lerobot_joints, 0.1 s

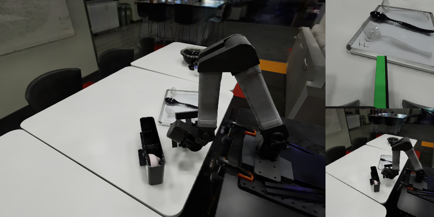R joints 14 125 29 33 56 56, 297 -48 23, 45 -74 -49, -84 -54 4, 74. Camera 152 490 591, 34 -74 -58, -90 -43 1
{"j1.pos": 14.5, "j2.pos": 125.0, "j3.pos": 29.3, "j4.pos": 33.1, "j5.pos": 56.1, "j6.pos": 55.8, "grip.pos": 100}

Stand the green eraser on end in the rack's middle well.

{"j1.pos": 18.2, "j2.pos": 127.7, "j3.pos": 29.6, "j4.pos": 33.9, "j5.pos": 64.2, "j6.pos": 61.6, "grip.pos": 99}
